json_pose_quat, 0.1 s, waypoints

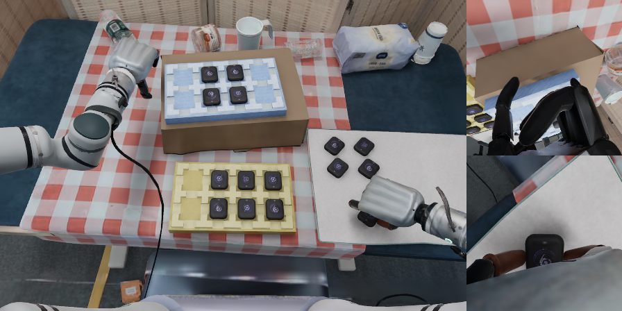R 261 -310 37, 0 0 -100, 64 77 0, 39, tips -5 90 127, -14 123 156, -17 76 90, -33 82 79, -47 83 64. L 555 203 141, 21 -41 -89, 96 -9 27, 74, tips 30 82 134, 44 144 144, 33 86 79, 49 84 69, 60 88 52. Camera 13 15 723, 50 -2 -87, 0 -100 2
{"right": {"position": [0.261, -0.310, 0.037], "rotation": [0.001, 0.341, 0.940, -0.001], "gripper": 0.039, "thumb": [-0.005, 0.090, 0.127], "index": [-0.014, 0.123, 0.156], "middle": [-0.017, 0.076, 0.090], "ring": [-0.033, 0.082, 0.079], "little": [-0.047, 0.083, 0.064]}, "left": {"position": [0.555, 0.203, 0.141], "rotation": [0.230, 0.736, 0.634, -0.055], "gripper": 0.074, "thumb": [0.030, 0.082, 0.134], "index": [0.044, 0.144, 0.144], "middle": [0.033, 0.086, 0.079], "ring": [0.049, 0.084, 0.069], "little": [0.060, 0.088, 0.052]}}

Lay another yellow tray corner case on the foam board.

{"right": {"position": [0.260, -0.328, 0.028], "rotation": [0.001, 0.355, 0.935, -0.001], "gripper": 0.019}, "left": {"position": [0.555, 0.202, 0.142], "rotation": [0.229, 0.736, 0.635, -0.054], "index": [0.044, 0.145, 0.144]}}
